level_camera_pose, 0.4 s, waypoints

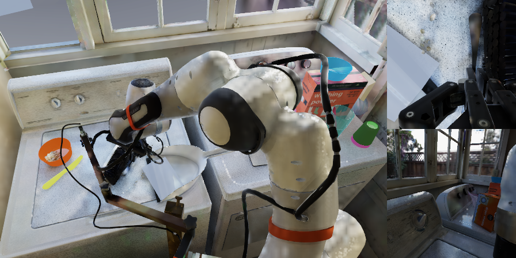R -217 829 622, -21 97 -9, -93 -17 34, 6. Camera 869, 1 73 68, 100 -2 0
R446707405479597491407483534006

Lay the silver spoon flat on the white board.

R476670411480598490406485531000
